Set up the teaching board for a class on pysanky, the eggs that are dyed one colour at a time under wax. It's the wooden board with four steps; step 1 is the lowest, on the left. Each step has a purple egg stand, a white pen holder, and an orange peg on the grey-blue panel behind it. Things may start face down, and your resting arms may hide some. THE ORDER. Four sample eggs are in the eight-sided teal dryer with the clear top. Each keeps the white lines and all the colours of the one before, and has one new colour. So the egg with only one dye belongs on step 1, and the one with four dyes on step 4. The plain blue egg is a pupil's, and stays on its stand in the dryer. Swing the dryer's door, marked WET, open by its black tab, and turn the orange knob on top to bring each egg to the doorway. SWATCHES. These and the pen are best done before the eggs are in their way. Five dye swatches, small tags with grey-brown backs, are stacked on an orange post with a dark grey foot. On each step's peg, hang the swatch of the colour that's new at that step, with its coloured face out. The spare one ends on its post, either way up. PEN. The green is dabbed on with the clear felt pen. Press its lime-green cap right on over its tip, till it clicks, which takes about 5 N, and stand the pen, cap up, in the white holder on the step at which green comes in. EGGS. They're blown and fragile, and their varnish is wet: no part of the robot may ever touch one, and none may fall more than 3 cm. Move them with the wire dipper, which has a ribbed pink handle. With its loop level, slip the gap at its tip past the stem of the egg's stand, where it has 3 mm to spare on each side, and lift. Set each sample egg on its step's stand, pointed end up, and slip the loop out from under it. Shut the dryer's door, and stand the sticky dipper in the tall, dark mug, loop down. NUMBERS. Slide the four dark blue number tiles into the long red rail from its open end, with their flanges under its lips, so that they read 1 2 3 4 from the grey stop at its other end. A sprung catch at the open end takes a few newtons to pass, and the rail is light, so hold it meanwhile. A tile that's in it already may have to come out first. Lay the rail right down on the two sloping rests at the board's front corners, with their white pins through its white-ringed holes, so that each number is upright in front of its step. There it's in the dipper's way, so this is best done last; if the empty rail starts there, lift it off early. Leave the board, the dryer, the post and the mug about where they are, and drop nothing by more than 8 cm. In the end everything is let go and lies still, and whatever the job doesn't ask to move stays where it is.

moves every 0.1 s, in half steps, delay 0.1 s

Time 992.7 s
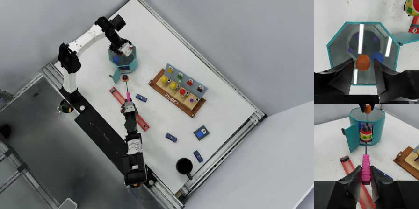C577 R462842334487508599599497514017 L454840404539587469438500421046

R576520458480528499490
R578524458480530499490
R586514456486532499490
R588512458488534501490
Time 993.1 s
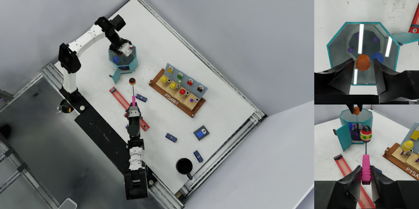C577 R470837327496508600600496504017 L454840404539587469438500421046

R588518456486534501490
R592518457486536501490
R592518455488536501490
R590524457486536503490
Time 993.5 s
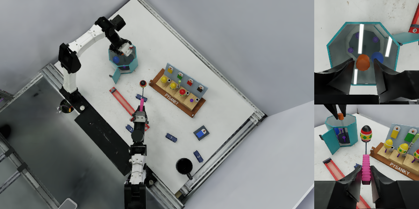C577 R482832321510504599599496490017 L454840404539587469438500421046

R590528455486536503490
R590528455486536505490
R588530456488534505490
R588532454488534505490
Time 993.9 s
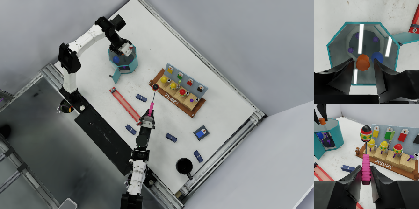C577 R495829315526502597597496474017 L454840404539587469438500421046

R588534454490534505490
R582534458490530505490
R582532460492530508490
R582532462492528508490
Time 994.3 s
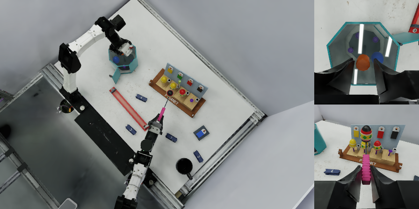C577 R509828308543500590590496457017 L454840404539587469438500421046

R570534468492524508490
R569536476494522508490
R569536486498520506490
R570536500500516506490
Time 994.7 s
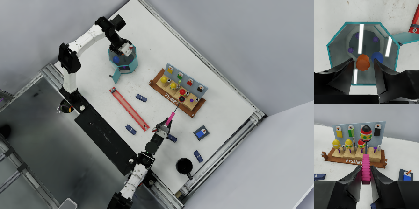C577 R520829302555500583583496445017 L454840404539587469438500421046

R566540511500514506490
R541526514502506504490
R529514520
R525502523508502498490
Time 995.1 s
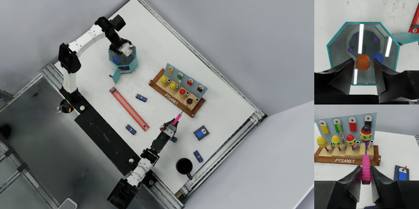C577 R528836303560504580580496440017 L454840404539587469438500421046

R525510523
R525518521
R523508519
R523502519
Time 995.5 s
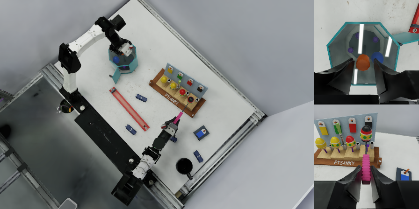C577 R530838305560503580580497440017 L454840404539587469438500421046

R521502517
R521502517
R521502517
R521502517
